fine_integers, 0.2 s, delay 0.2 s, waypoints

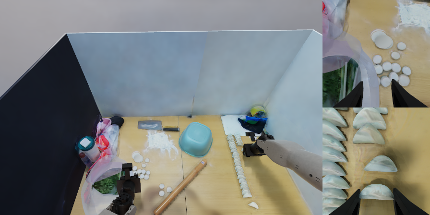R 615 -459 32, 25 0 -97, 2 -100 0, 42. L 450 211 125, 76 7 -64, 8 -100 0, 35. Base. Camera 157 61 927, 68 0 -73, 0 -100 0
61484,-45926,3218,31166,297,3887,4179,45036,21104,12540,-28111,-1156,-13098,3535,0,0,0

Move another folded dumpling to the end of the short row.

61835,-46385,3162,31199,92,4173,3976,45009,21180,12549,-28033,-1223,-13111,3588,-1,0,-7
